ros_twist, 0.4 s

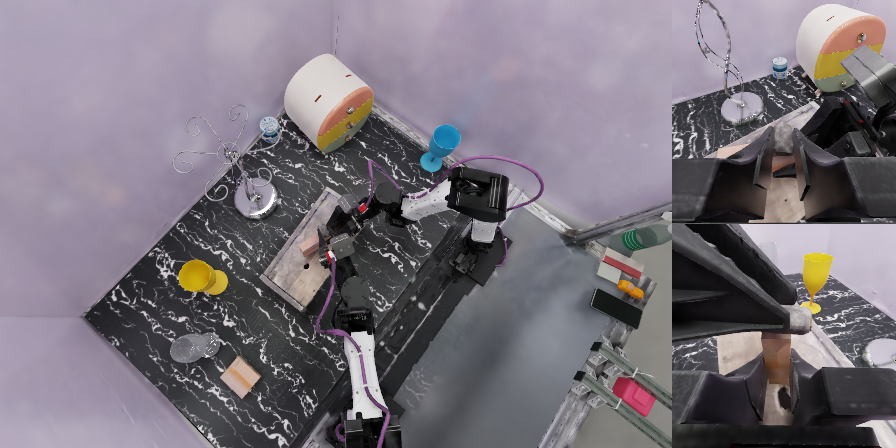R 360 4 169, 32 94 9, 95 -32 0, 21. L 358 -1 238, 88 -48 1, -48 -88 0, 22. Camera 207 161 1056, 16 -23 -96, -79 -62 1

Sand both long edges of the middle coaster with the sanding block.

right_twist: {linear: {x: 0.000, y: 0.000, z: 0.000}, angular: {x: 0.00, y: 0.00, z: 0.00}}
right_gripper: {position: 0.000}
left_twist: {linear: {x: 0.039, y: 0.064, z: -0.015}, angular: {x: 0.10, y: -0.01, z: 0.32}}
left_gripper: {position: 0.000}
